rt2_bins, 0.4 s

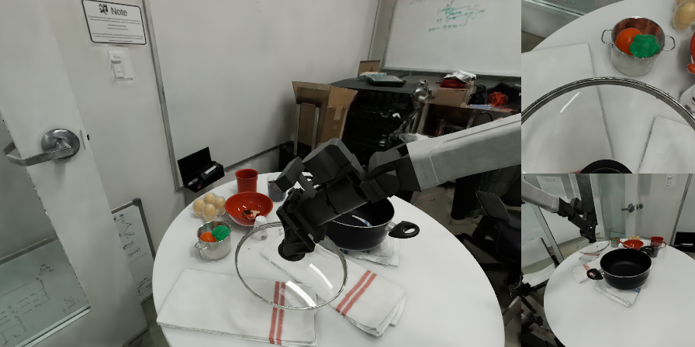R 618 174 148, 69 20 -70, 27 -96 -1, 43. Camera 420 539 527, 55 -70 -45, -79 -62 1

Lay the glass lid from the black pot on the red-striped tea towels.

0 128 128 97 129 128 128 255
